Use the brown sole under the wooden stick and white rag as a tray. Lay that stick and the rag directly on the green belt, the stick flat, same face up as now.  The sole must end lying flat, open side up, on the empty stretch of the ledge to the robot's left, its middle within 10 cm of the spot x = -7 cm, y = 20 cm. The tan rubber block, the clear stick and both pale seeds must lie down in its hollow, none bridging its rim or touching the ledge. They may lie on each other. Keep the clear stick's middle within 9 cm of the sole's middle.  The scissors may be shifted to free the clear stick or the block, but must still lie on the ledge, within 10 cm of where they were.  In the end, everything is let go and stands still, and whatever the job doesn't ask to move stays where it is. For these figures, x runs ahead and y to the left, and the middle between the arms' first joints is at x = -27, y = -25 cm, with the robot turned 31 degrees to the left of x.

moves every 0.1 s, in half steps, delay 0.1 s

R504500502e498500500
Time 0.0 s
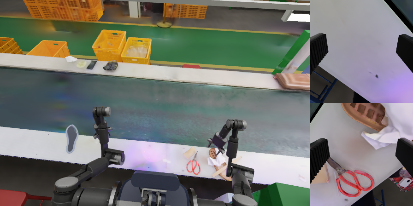C550 R616786372497600490562494422074e629760328 L405782395496600497580505560075e424759350

R513496511504502502500e494502503 L502502496
R525496516506504503500e488504503 L502502496
R540498517508506503500e484508501
R551500514508508503500e480510502
R561506507506510505500e478512502
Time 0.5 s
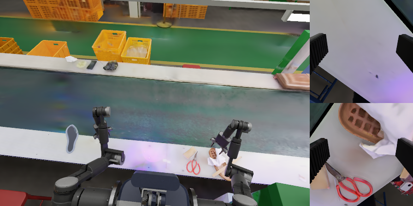C550 R626786375496600495561499421074e626762328 L405782395496600497580505560075e424759350

R568512492504510506500e476512502
R570520476501512506500e476514500
R569528462497512508500e476514500
R564532448495512510500e478512498
R551536439495512510500e480512496
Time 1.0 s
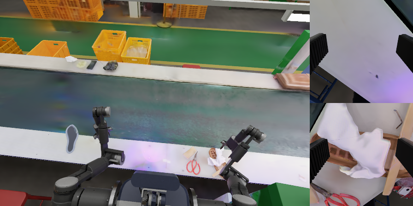C550 R644792368490599495555501417074e621765327 L405782395496600497580505560075e424759350

R539536436493512511500e482512496
R527532441493510509500e486510497
R518524454495506506500e490506497
R508514471496504504500e494504499
R501504490e496500502
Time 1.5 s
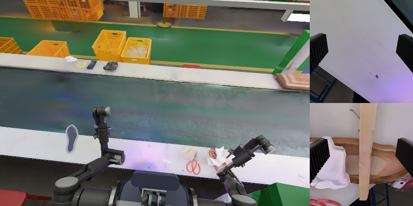C550 R651800354483598490550500414074e618768326 L405782395496600497580505560075e424759350

hold
hold
R500496502
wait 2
R502514502e496502498
R508544505e485510493
R508550505e483510493
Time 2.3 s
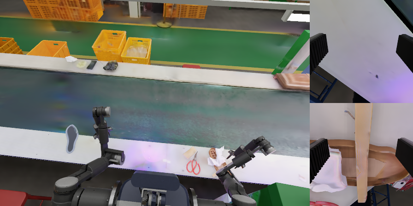C550 R653803355483598490550500413074e617768326 L405782395496600497580505560075e424759350

R500528500e492506497
R498506500
hold
hold
hold
R502500500500500500460
